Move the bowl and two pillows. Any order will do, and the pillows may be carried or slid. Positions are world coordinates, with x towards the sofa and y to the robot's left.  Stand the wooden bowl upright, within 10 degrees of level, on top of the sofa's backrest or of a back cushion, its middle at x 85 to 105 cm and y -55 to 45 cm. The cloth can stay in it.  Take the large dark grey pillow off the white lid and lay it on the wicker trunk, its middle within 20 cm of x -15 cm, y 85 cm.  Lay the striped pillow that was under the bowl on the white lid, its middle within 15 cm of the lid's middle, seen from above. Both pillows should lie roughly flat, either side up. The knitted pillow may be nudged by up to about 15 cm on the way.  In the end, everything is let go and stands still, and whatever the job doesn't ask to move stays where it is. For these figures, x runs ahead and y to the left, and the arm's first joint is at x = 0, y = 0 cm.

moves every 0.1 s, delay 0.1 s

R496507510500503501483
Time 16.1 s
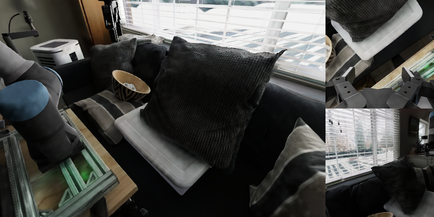C538 R460538397499600500506500400085

R492514520499506502483
R485526537498511503484
R481533547498513504500
R477539555497516505500
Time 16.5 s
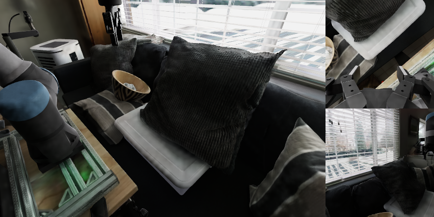C538 R456545408496600498495498400068

R476540556497516505500
R475541557497517506500
R476541557498517505500
R476541558498517506500
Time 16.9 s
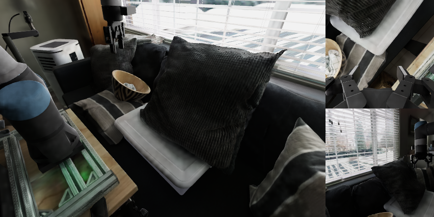C538 R448559428490599497474494404068

R476540558498517505500
R476540558497517505500
R476540558497517505500
R476540558497516506500
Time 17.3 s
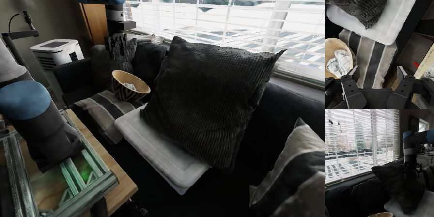C538 R440573449484599496455489412068

R475540558498516506500
R475540558498517505500
R475540558498517505500
R476540558497517505500
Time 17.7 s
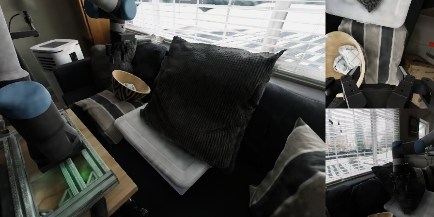C538 R431587471477597498438484423068

R476540557497517506500
R477538554497516505500
R478536551498515505500
R482528539498511504500
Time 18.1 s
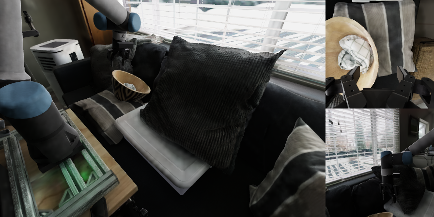C538 R424601491471596500425477438068

R486521529499508503500
R492510513499504502500
R496505505
R498502499
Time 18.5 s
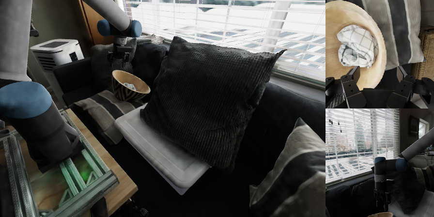C538 R421606498469595501421475444068

R499502500
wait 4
R496509499
R492518498
R485532497
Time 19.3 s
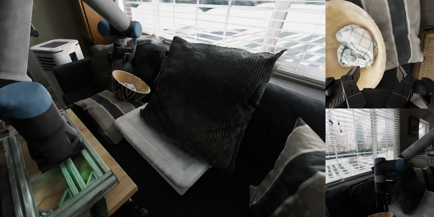C538 R419608498468595501421474444068

R482540497
R481541497
R484536498
R488527498
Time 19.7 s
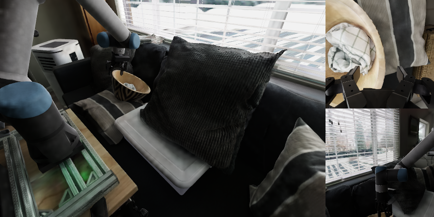C538 R413622497468595501421474444068

R490523499499499500500
R492519499
R493518499
R497510499500500499460
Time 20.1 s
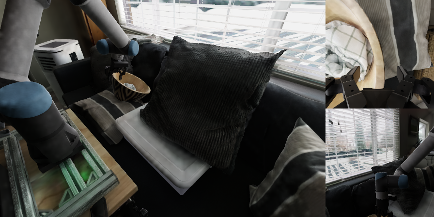C538 R411629497468595500422474444068

R498505499500500499460
R500501500500500499460
R500500500500500500460
R500500499500500500464
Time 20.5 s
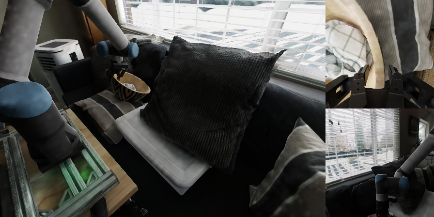C538 R410630497468595500422474444025

R500500499500500500475
R500500499500500499485
R500500500500500499485
R500500500500500500485
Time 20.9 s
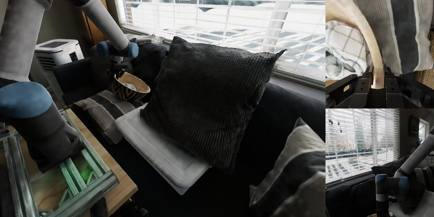C538 R410631497469595501421474444015

hold
hold
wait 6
R499488500
R498476500
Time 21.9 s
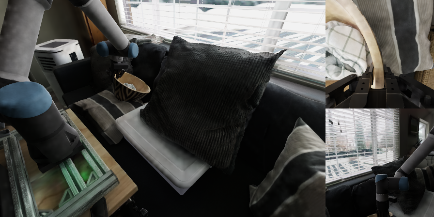C538 R410630497468595500421474444015

R497463501501500497490
R498458503502500495490
R501453505504501488490
R504452506506502483490
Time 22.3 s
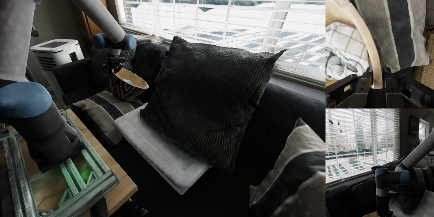C538 R409617497473596502420479444014

R505451507507503478490
R506451508508503478490
R507449508508502478490
R508448508508502478490
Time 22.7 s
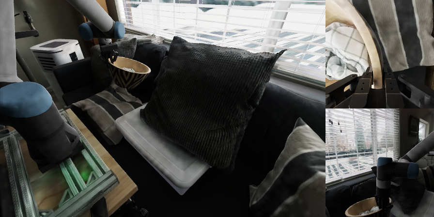C538 R410600499499599511416505445014

R515444512507502478490
R521441516507503479490
R531440523506502483490
R536442525505502486490
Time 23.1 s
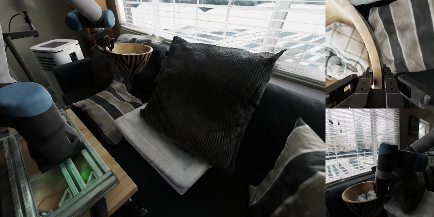C538 R415582504524595518420530448014

R543447528504501491490
R547451529503501494490
R550455530502501498490
R551457530
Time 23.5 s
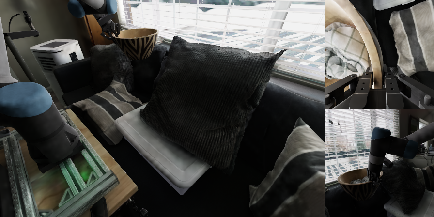C538 R430565515531593520422537450014

R550459530
R550460530
R551463530
R554465530
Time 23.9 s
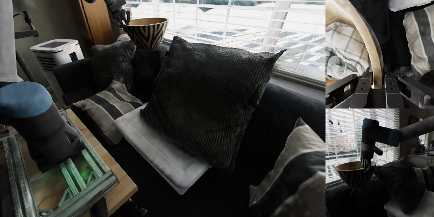C538 R448551525531593520422537450014

R557472529500501499490
R560478528500502499490
R562489526500504499490
R564495525501504499490
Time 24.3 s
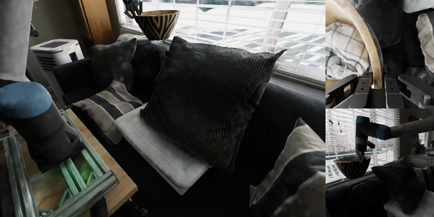C538 R468544536532593519421537452014

R565502523501504500490
R566505522501504500490
R555516517500504500490
R545525513500504499490
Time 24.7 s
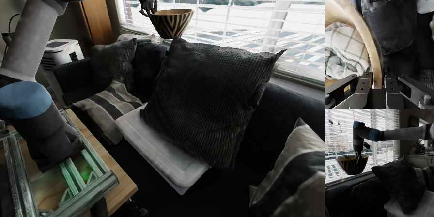C538 R490547544532593518418537456014

R527536506
R517539502
R508543498
R507543498
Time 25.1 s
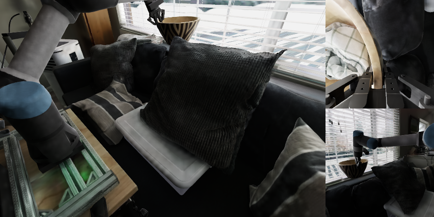C538 R496561545533593517418537457014

R506541498
R506539498
R505528498
R505520498
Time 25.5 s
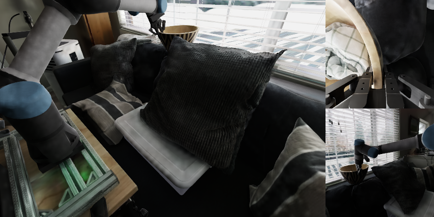C538 R496576545533593517418537457014

R504512499
R504512499
R504510499
R504510499
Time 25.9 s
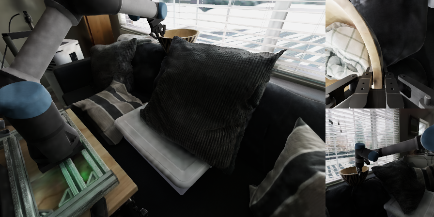C538 R496580545533593517418537457014

R504506499
R504503499
R504501499
R504501499
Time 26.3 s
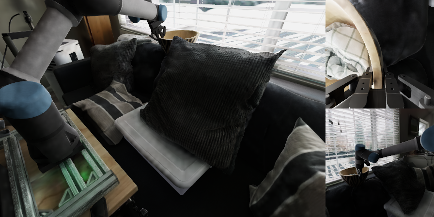C538 R497582545533593518418537457014

R504501499
R503500499
R502501499
R502501499
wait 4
R500500500500500500540
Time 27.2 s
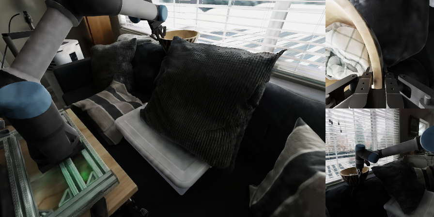C538 R497582545533593518418538457014

R500500500500500500540
R500500500500500500540
R500500500500500500530
R499500500500500500518
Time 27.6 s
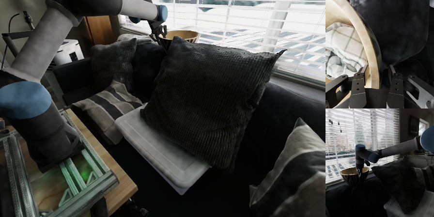C538 R498582545534593518418538458049

R499500500500500500507
hold
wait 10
R496489498
R492478496
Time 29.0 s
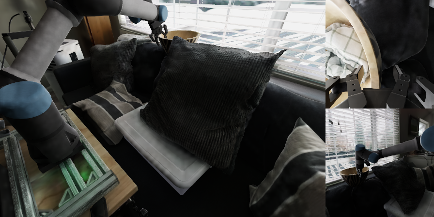C538 R497582544534593517418538457056

R488464492
R487456490
R484447485
R482443482500499500500
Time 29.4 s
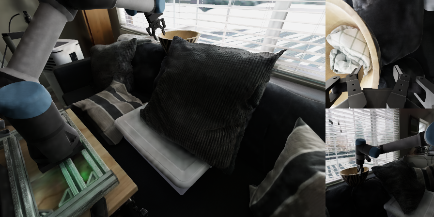C538 R493568541533593518418538457056

R474454472496493502460
R467468464493488503460
R463492459490484505460
R463505460490483505461
